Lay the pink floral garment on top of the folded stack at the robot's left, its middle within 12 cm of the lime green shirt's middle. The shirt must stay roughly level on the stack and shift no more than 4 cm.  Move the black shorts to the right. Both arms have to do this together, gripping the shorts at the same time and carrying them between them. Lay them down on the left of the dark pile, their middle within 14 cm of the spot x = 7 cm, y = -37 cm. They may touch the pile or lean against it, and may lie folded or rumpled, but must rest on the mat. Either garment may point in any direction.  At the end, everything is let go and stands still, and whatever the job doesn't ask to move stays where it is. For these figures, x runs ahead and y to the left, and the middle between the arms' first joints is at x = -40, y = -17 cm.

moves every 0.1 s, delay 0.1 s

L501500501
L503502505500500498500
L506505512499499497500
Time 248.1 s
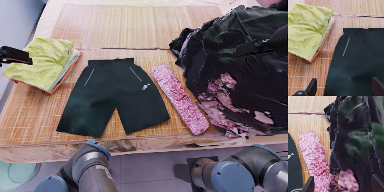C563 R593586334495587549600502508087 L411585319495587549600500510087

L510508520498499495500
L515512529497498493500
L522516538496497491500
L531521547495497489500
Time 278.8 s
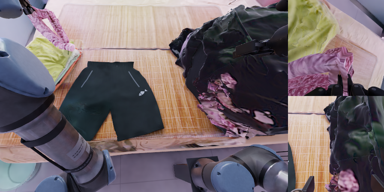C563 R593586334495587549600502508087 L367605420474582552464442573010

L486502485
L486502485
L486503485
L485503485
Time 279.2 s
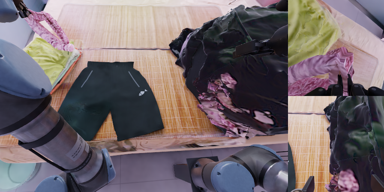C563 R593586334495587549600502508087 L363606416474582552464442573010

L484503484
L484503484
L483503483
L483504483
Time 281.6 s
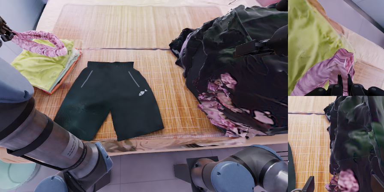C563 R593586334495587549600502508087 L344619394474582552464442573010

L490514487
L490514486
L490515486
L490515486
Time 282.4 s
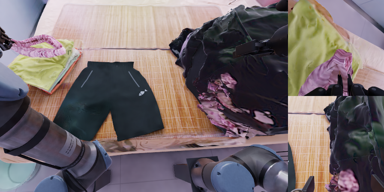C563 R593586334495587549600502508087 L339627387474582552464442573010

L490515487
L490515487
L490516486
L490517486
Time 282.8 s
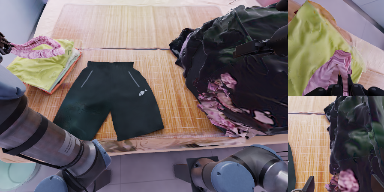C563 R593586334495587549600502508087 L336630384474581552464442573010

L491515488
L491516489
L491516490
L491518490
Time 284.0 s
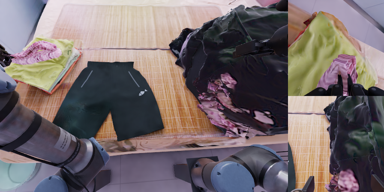C563 R593586334495587549600502508087 L330643377474581552464442573010

L495514493
L495513494
L496511495
L496510495
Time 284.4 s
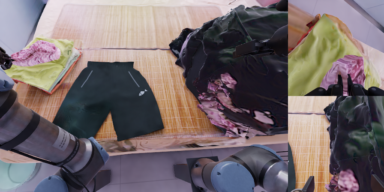C563 R593586334495587549600502508087 L328646375474581552464442573010

L496509496
L497508496
L497508496
L498507497
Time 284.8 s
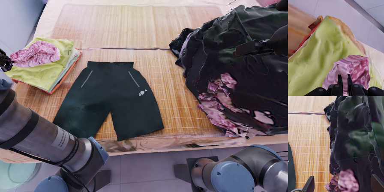C563 R593586334495587549600502508087 L327648374474581552464442573010

L498506497
L498506497
L498505497
L498505498
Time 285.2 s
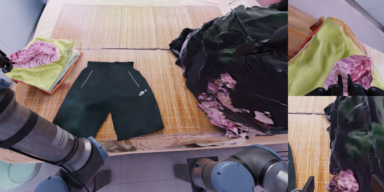C563 R593586334495587549600502508087 L327649373474581552464442573010

L499504498
L499504498
L499504498
L499504498
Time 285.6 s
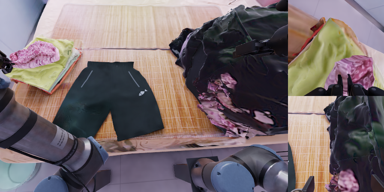C563 R593586334495587549600502508087 L326650373474581552464442573010

L499504498
L499504498
L499504498
L499504498
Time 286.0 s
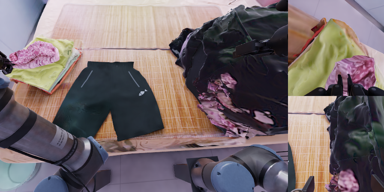C563 R593586334495587549600502508087 L326651372474581552464442573010

L499504498
L499503499
L500502499
hold
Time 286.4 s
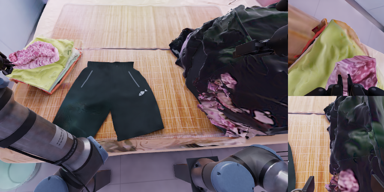C563 R593586334495587549600502508087 L325652372474581552464442573010

hold
hold
L500499500500500499540
L500497500500500499540
L504489495500500499540
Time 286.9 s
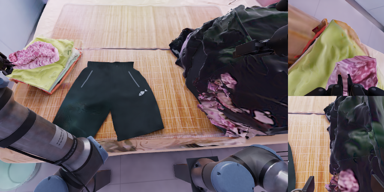C563 R593586334495587549600502508087 L326652372474581552464442573010

L508481489500500499540
L514465480500500500534
L520453472500500500518
L525444467
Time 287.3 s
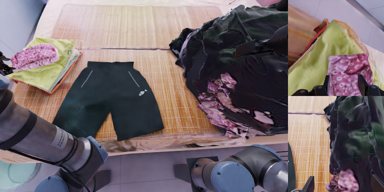C563 R593586334495587549600502508087 L328647369475582552464442573050

L527437463
L529434461
L529433460
L523449470
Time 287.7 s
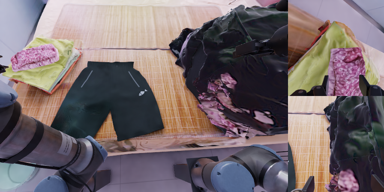C563 R593586334495587549600502508087 L334632360475582552464442573052

L516465479
L510480488
L505489494
L503494497
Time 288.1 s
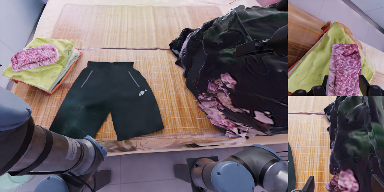C563 R593586334495587549600502508087 L338624355475582552464442573052

L502497499
L501498500
hold
hold
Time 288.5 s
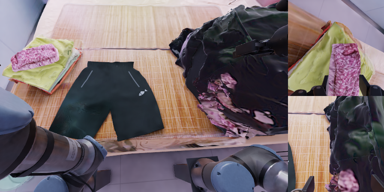C563 R593586334495587549600502508087 L338623355475582552464442573052

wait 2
L500501500
L500502498500502501500
L501504496499504502500
L503507493497506503500
L504510489496508504500
L506512486494511506500
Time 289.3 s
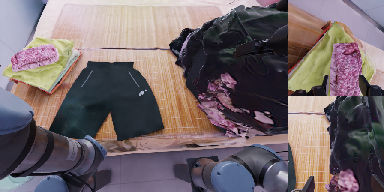C563 R593586334495587549600502508087 L339624354475582552467443575052

L508515482493514507500
L509518479492517508500
L511520476491519509500
L512522474490521509500
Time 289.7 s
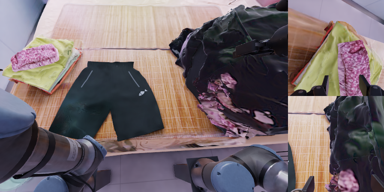C563 R593586334495587549600502508087 L341628350477583550480446582052

L514524471489523510500
L516526469488525511500
L518528467488528511500
L520530466488530511500
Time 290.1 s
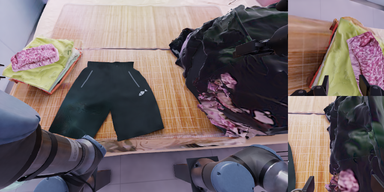C563 R593586334495587549600502508087 L344634343479586546502453588052

L521531465488531511500
L523532464488533511500
L524533463488534511500
L526534462488535511500
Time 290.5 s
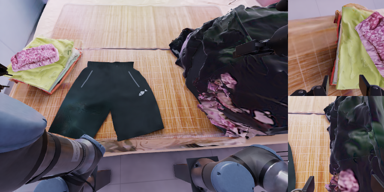C563 R593586334495587549600502508087 L349641335483589543529463588052

L527534462488536511500
L529534462488537511500
L530534462489537510500
L531534463490537509500
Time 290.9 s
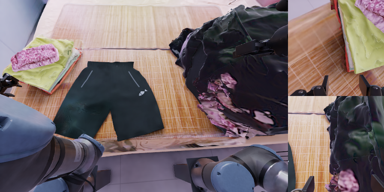C563 R593586334495587549600502508087 L356649326487591538558476578052

L532534463490538509500
L532534464491538508500
L533533465492537508500
L533532466492537507500
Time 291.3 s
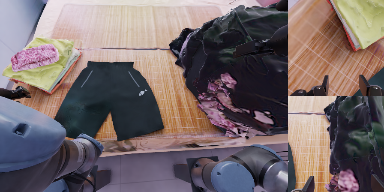C563 R593586334495587549600502508087 L364657318491594534581486558052

L533531467493536506500
L533530469494535506500
L532529470495534505500
L531527472495532505500
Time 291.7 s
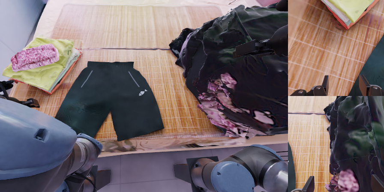C563 R593586334495587549600502508087 L372664310496595531595494531052

L530526474496531504500
L528524476496529504500
L527522478497526503500
L525520480498524502500
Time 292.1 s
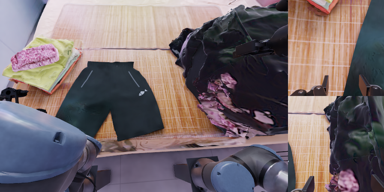C563 R593586334495587549600502508087 L379670304500596528600498507052

L522518482498521502500
L519515485499519502500
L516513487499516501500
L513510490499512501500
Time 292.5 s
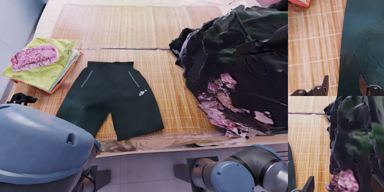C563 R593586334495587549600502508087 L384674300503596526599500489052

L510507493499509501500
L506505495499505500500
L504503497500503500500
L502502498
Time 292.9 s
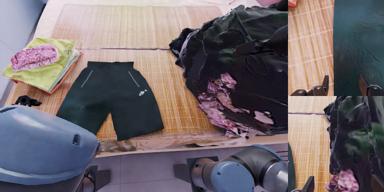C563 R593586334495587549600502508087 L386676299505597525598500482052

L501501498
hold
R495504505
R481517520498497500500
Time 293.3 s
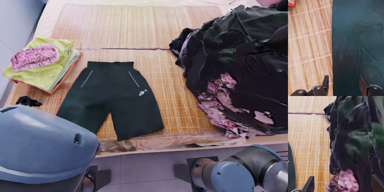C563 R593586334495587549600502508087 L386676298505597526598500482052

R460537540496495500500
R435564559494491499500
R410593571491488499500
R423580558493490499500
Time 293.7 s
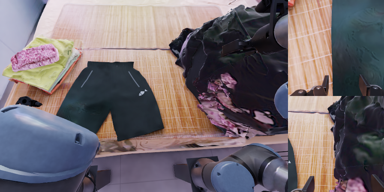C563 R583596344493589545599502513087 L386676298505597526598500482052

R409601556491488498500
R432577537494491498500
R417600535492489498500
R437578523494492498500
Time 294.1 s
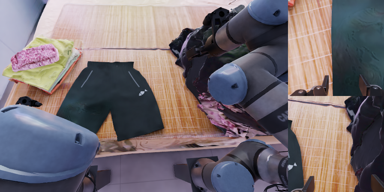C563 R563618356491592539598501521087 L386676298505597526598500482052

R423603519493490498500
R416622510492488497500
R431601505493490497500
R430611495492489497500
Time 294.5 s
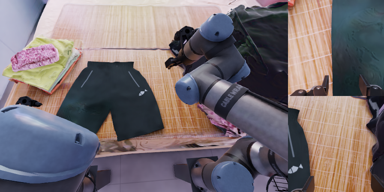C563 R544643361489594532595501530087 L386676298505597526598500482052

R436609487493490497500
R443604482493490497500
R456585482494492497500
R471559485496494498500
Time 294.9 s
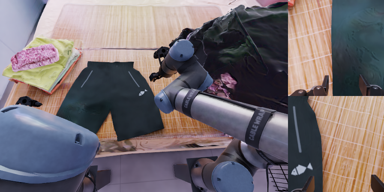C563 R529667358489596526593500538087 L386676298505597526598500482052

R484535490498497499500
R492519494
R496509497
R498505498
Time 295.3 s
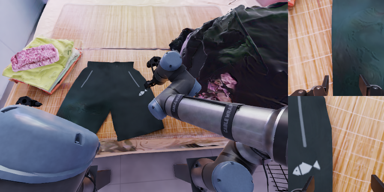C563 R526676356490596524592500540087 L386676298505597526598500482052

R499503499
hold
hold
hold
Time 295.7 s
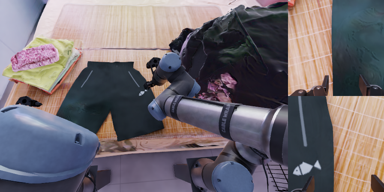C563 R525676355489597524592500540087 L386676298505597526598500482052

hold
hold
R496503500500500500465 L498504502
R492507499499500499465 L496508504
R489510498499500499465 L494511505499499500500
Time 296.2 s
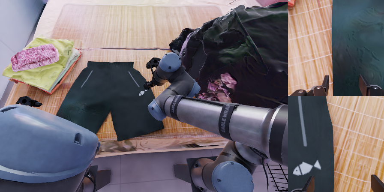C563 R525677355490597524592500540087 L386677299505597526598500482052

R487511499 L493513506
R487511499500500500479 L493513505
R487510499500500500495 L493512505
R488509499 L493511505
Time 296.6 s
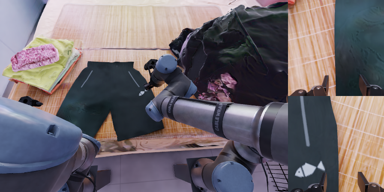C563 R522680355490597523592500540052 L384680300505597525598500482052

R491509500500499500496 L495510504
R493509501 L497510504
R495509502 L499510503
R497509503 L500510503
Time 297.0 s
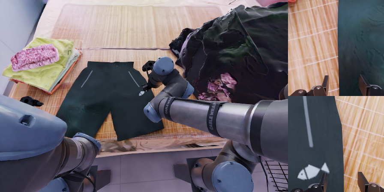C563 R520682355490597523592499540049 L383682301505597525598500482052

R497508503 L501509502
R498507502 L501509502
R498507502 L501508501
R499506502 L501507501
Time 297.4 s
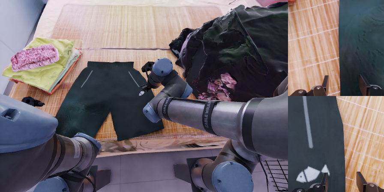C563 R520684355490597523591499541048 L383684301505597525598500482052

R499506502 L502507501
R499505502 L502506501
R499505502 L502506501
R500504502 L501505501
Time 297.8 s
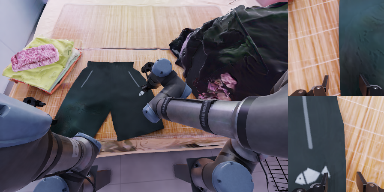C563 R520686355490597523591499541048 L383685302505597525598500482052

R500504502 L501505501
R500503502 L501504501
R499503502500500500495 L501504501500499500491
R499503502500500500495 L501504501500499500491
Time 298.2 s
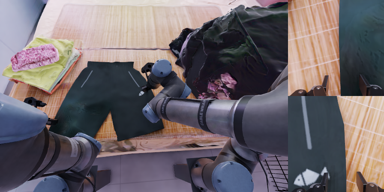C563 R520687356490597523591499541048 L383686302504597525598500483052

R499503502500500500495 L502505500500499500491
R499503502 L502505500
R499503502 L502505500
R500503502 L501505501
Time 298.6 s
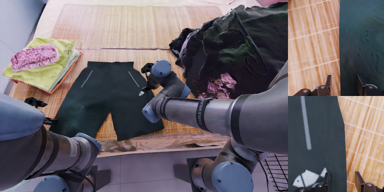C563 R519687356491597523591499541043 L383687302504597525599500483043

R500503501 L501504501
R500502501500500501460 L501503500500500500460
R500501501500500501460 L501502500500500500460
R500501501500500501460 L501501500500500500460
